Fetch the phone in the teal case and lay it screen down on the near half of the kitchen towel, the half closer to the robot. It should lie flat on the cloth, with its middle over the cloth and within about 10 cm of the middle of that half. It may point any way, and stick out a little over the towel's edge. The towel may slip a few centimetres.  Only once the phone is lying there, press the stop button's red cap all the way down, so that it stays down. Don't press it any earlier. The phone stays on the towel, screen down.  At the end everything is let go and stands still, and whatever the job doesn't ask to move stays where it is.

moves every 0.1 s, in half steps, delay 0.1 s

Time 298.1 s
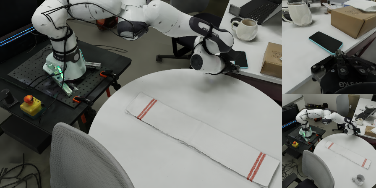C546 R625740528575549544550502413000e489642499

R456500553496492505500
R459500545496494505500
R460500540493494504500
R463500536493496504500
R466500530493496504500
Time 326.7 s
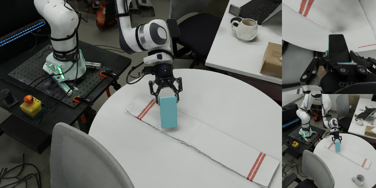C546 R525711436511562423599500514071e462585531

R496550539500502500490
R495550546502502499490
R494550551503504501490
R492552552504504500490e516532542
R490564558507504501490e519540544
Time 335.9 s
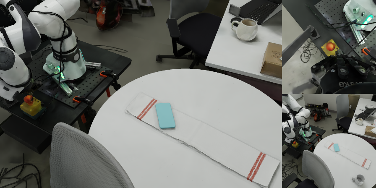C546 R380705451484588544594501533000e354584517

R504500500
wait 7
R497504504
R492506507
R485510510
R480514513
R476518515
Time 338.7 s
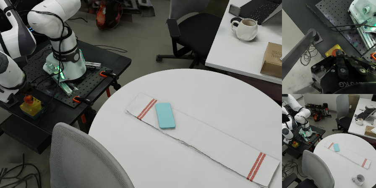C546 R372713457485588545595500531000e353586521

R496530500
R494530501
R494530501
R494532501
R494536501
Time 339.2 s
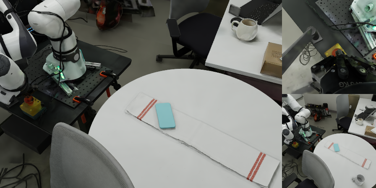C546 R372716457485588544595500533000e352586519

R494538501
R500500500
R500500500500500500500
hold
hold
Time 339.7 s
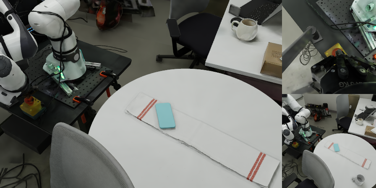C546 R372717456484588545594500533000e352586518

hold
R499490503
R499482503
R500456500500500500514
R500434500500500500507
R506406494503498501530
R511388487504496500522
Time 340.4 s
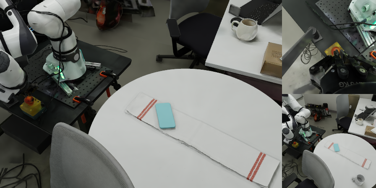C546 R373710455484589543595501532011e354585521

R522388474504496498540
R527394462503496496540
R524416464503496496540
R519436469504496495540
R510460481504496495540
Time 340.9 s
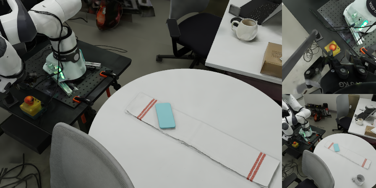C546 R378693449483589542595503531049e357582524

R504474491505496497535e496500489
R499484498505496497527e496500493
R496486505505496497518
R496488505506496499509
R493488504506496499500
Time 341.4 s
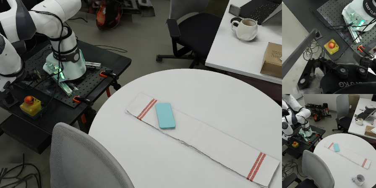C546 R380690447484589542595502532087e357582523

R495490503
R497492499
R500496500
hold
hold
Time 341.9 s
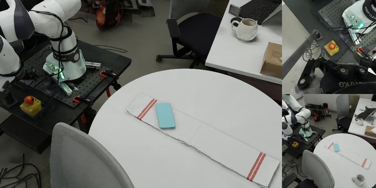C546 R379689447484588544594501533088e357582522

hold
hold
hold
hold
hold
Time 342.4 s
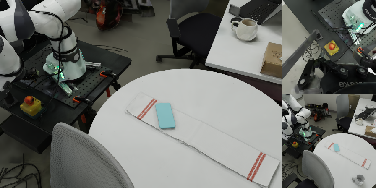C546 R379689447484588544594501533088e357582522

hold
hold
hold
hold
hold
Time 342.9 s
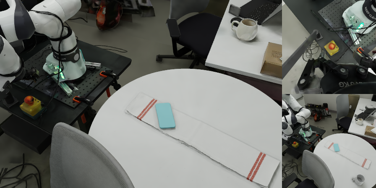C546 R379689447484588544594501533088e357582522

hold
hold
hold
hold
hold
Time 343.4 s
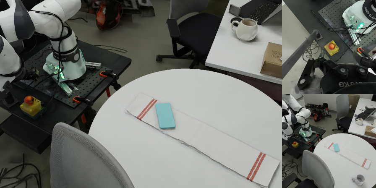C546 R379689447484588544594501533088e357582522

done
